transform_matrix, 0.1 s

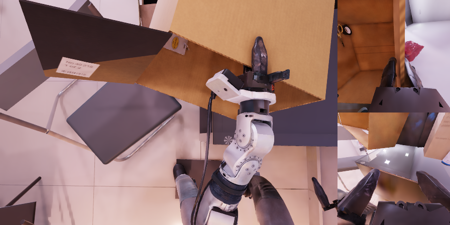R 196 -225 100, 90 36 -25, 38 -93 0, 79. L 470 68 382, 100 -4 -9, 6 -44 90, 7. Camera 299 208 846, 9 4 -100, 3 -100 -3
right matrix: 0.232 0.376 0.897 0.196 0.089 -0.927 0.365 -0.225 0.969 -0.005 -0.248 0.100; gripper: 0.079
left matrix: 0.078 0.060 0.995 0.470 0.899 -0.436 -0.044 0.068 0.431 0.898 -0.088 0.382; gripper: 0.007

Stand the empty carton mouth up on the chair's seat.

right matrix: 0.232 0.375 0.897 0.196 0.089 -0.927 0.365 -0.225 0.969 -0.005 -0.248 0.100
left matrix: -0.011 -0.020 1.000 0.467 0.889 -0.459 0.001 0.070 0.459 0.888 0.023 0.416; gripper: 0.000
